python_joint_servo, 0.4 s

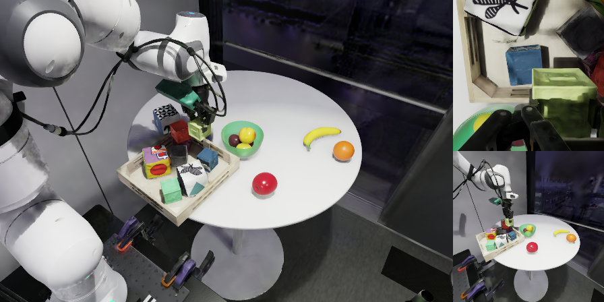R joints -1 2 10 -129 -1 130 15, 512 80 161, -4 -1 -100, 7 100 -1, 46. Camera -33 -419 773, 58 41 -70, 58 -81 0
arm.servo_j([-0.016, 0.033, 0.176, -2.256, -0.018, 2.263, 0.261])
arm.gripper.move(0.046)

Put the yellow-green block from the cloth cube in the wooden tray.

arm.servo_j([-0.052, 0.016, 0.143, -2.379, -0.002, 2.405, 0.076])
arm.gripper.move(0.006)
